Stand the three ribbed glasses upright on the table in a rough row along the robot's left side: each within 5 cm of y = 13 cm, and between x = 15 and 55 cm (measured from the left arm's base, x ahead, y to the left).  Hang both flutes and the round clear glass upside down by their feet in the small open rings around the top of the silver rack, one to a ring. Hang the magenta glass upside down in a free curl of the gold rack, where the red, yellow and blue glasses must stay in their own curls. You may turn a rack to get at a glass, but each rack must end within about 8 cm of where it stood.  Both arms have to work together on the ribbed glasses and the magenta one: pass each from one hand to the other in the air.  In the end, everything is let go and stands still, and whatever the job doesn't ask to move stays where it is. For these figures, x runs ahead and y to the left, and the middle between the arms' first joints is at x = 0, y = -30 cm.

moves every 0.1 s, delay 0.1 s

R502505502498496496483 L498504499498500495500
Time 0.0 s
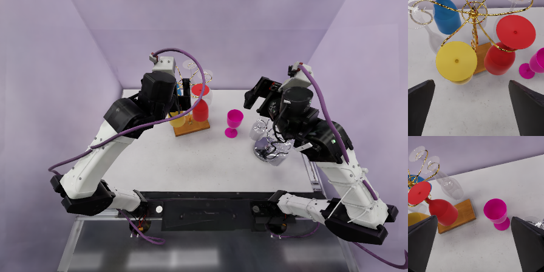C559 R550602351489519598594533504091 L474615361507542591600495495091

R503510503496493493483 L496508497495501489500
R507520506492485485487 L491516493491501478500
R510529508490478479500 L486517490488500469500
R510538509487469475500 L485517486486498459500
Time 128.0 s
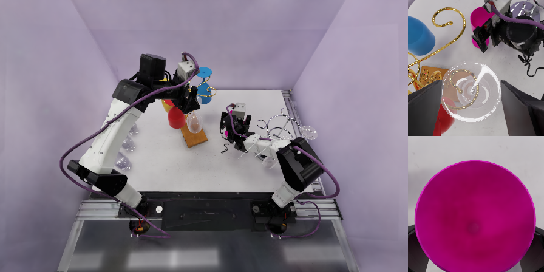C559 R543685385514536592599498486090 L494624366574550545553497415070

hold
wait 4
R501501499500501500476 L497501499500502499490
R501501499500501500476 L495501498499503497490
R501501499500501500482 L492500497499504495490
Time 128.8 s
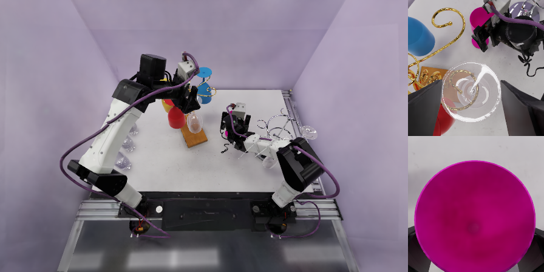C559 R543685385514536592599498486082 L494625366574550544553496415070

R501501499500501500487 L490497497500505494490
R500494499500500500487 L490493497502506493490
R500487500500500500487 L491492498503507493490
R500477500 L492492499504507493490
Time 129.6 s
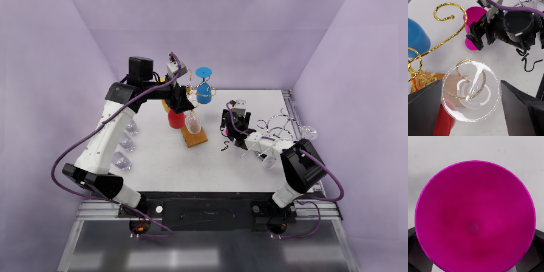C559 R543680386514537592599497486080 L489625367582542538546489412070

R501483499 L494494504504507493490
R501489499 L495494505504507493490
R501490499 L496494505504507494490
R500488500 L497495507504507494490
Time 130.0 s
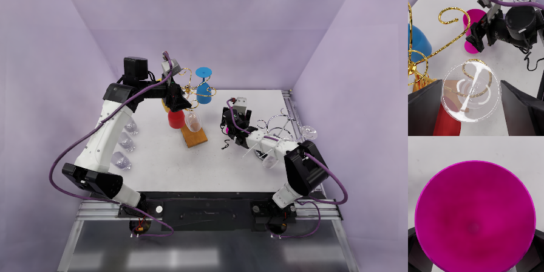C559 R543677385515538591599496486080 L487624369587535535541489409070

R500487501 L498499509503507494490
R499488501 L500503511503507495490
R499489501 L501507514502506496490
R499493501 L502508512501505498490
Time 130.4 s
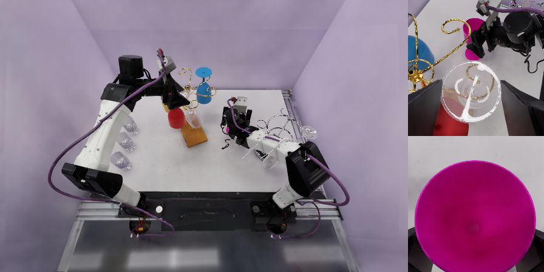C559 R544675385514537592599497486080 L487621370591528532535491407070

L501509509500503499490
L500508506
L499507505
L499507504
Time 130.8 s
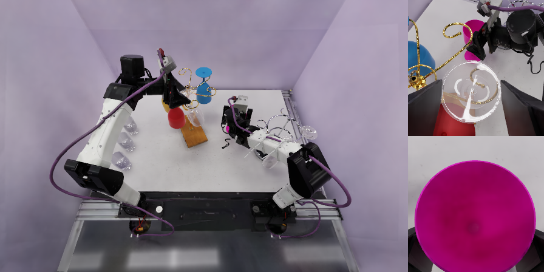C559 R544674385514536592599498486080 L488622372591527530534491406070

L498507504
L499507504
L499507504
L499505502
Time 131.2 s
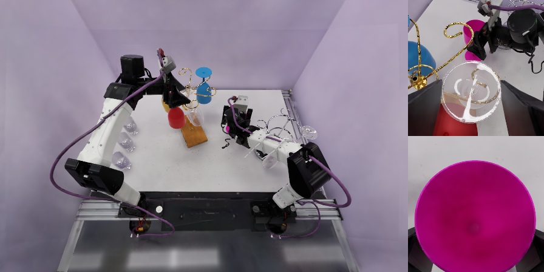C559 R544674385514536592599498486080 L487623372592527530533491406070

hold
hold
L500500498
L500499498
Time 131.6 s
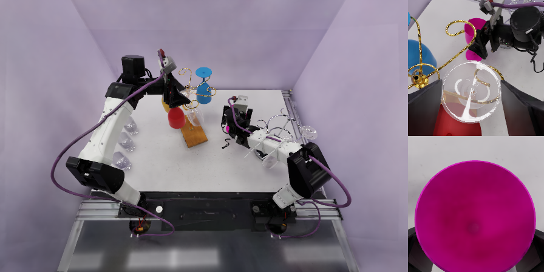C559 R544674385514536592599498486080 L487624373592527529533491406070

L500500498
L500500498
hold
hold
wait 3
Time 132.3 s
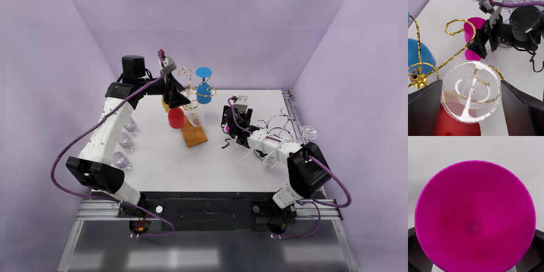C559 R544674385514536592599498486080 L487624373592528529533490406070

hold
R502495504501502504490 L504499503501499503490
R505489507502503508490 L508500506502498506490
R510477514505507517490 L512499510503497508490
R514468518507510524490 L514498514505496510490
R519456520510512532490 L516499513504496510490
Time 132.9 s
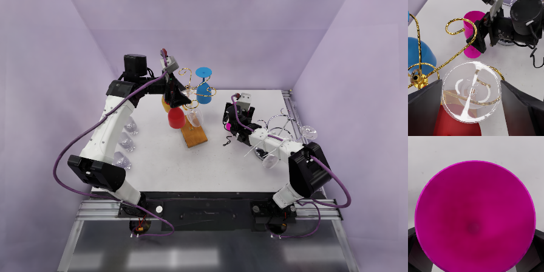C559 R547670389516535592598508480080 L489624374590532530534492406070

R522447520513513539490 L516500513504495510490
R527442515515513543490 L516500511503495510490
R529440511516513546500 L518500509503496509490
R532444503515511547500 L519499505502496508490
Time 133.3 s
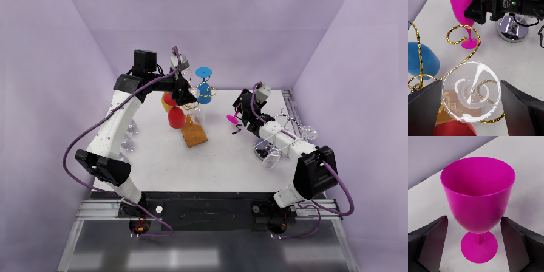C559 R558654396520528594583546469067 L495624376587538532536496407070

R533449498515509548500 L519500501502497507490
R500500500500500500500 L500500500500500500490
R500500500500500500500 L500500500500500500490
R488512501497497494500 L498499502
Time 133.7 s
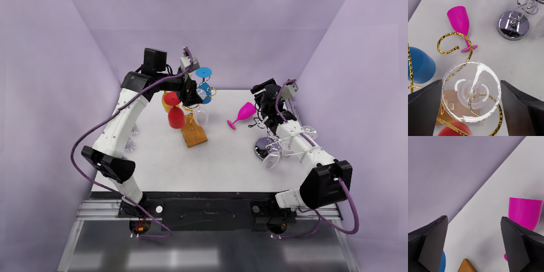C559 R566645396522524595567567468067 L498626375586542530535496407070

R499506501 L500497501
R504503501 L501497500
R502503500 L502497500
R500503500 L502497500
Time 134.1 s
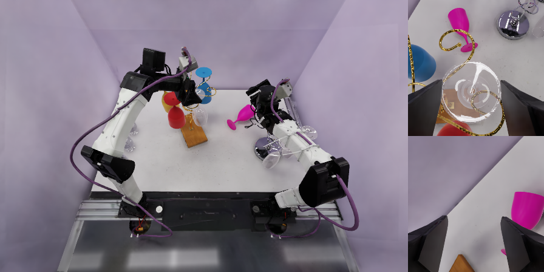C559 R565645396521525595568566468067 L498626375585542531536496407070

R500503500 L502497500
R497511501496500500490 L501497501
R495519502492501500490 L500497501
R491535503485501501492 L500497501
R486550504478502501500 L500497501
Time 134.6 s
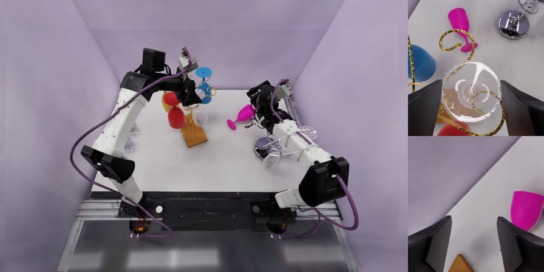C559 R565646397521527594568565466057 L498626375585542531536496407070

R482569503470503501500 L500497501
R479582499465504501500 L500497501
R476590494461503500500 L500497501
R477593488460503499500 L500497501
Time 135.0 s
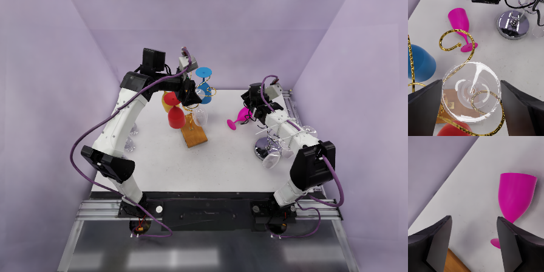C559 R561662401523548585566556450057 L498626375585542531536496407070

R481584485463503499500 L500497501
R482574482466502499500 L500498501
R485556481473501499500 L500498501
R487542482478501499500
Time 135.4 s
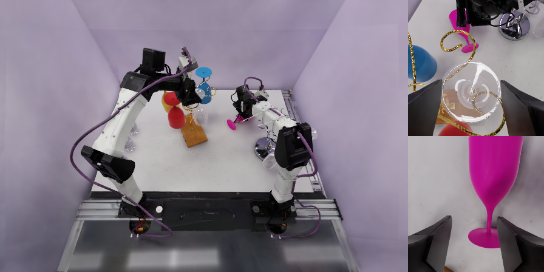C559 R555687402526574562565534432057 L498626376585542531536496407070

R491527483485500499500
R493516485490500500500
R495511486493500500500
R495509489494500499500
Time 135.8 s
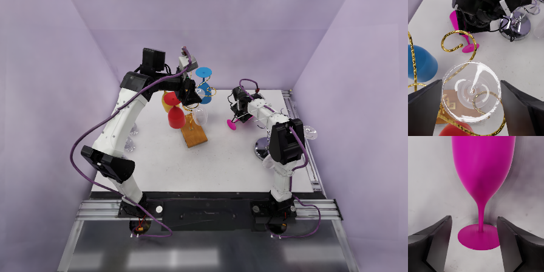C559 R554692400526579555565528429057 L498626376585542532536496407070

R495508490495500499500
R495508490495500499500
R496507492496500499500
R497507495497500499500
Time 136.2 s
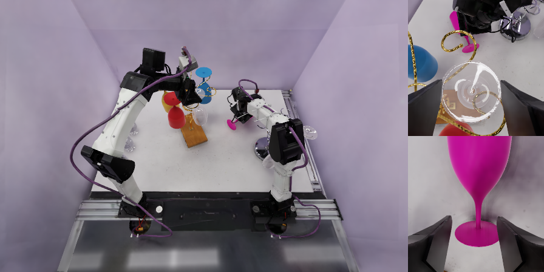C559 R553692398526581553565526428057 L498626376585542532536496407070

R499504498
hold
hold
R501498501
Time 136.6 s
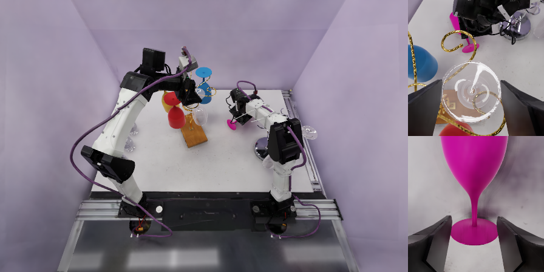C559 R553694397527582551565524428057 L498626376585542532536496407070

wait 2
R501507503
R501514504501500501500
R501520506
R502526507
R503528506
